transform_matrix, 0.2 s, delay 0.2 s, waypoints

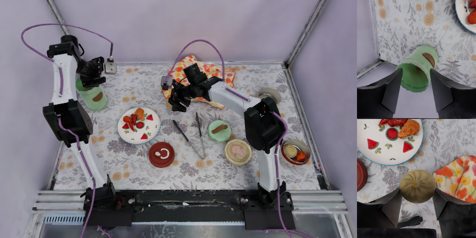R 396 53 129, 17 75 -64, 99 -12 11, 57. L 467 383 212, 39 -33 -86, -92 -13 -36, 53. Camera -176 19 937, 52 2 -86, 0 -100 -2
right matrix: -0.008 0.986 0.167 0.396 0.654 -0.121 0.746 0.053 0.756 0.115 -0.644 0.129; gripper: 0.057
left matrix: -0.011 -0.922 0.386 0.467 -0.936 -0.127 -0.329 0.383 0.353 -0.365 -0.862 0.212; gripper: 0.053

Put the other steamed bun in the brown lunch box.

right matrix: -0.028 0.954 0.298 0.433 0.613 -0.219 0.759 -0.008 0.789 0.204 -0.579 0.151; gripper: 0.051
left matrix: -0.113 -0.924 0.365 0.463 -0.933 -0.028 -0.359 0.354 0.342 -0.381 -0.859 0.210
